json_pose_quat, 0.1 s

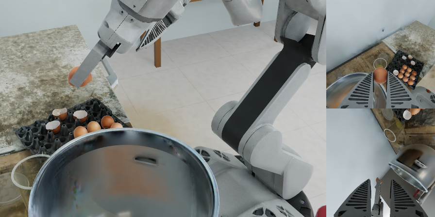R 500 47 397, 89 41 -18, -42 63 -65, 55. L 672 176 426, 39 -45 -80, -76 -65 0, 36. Base. Camera 886 755 805, -44 -66 -61, -83 55 0
{"right": {"position": [0.500, 0.047, 0.397], "rotation": [0.634, -0.419, 0.643, -0.092], "gripper": 0.055}, "left": {"position": [0.672, 0.176, 0.426], "rotation": [0.131, 0.862, -0.398, 0.286], "gripper": 0.036}, "base": [0.000, 0.000, 0.000]}

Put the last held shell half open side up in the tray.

{"right": {"gripper": 0.056}, "left": {"position": [0.641, 0.125, 0.398], "rotation": [0.257, 0.825, -0.408, 0.294], "gripper": 0.033}}
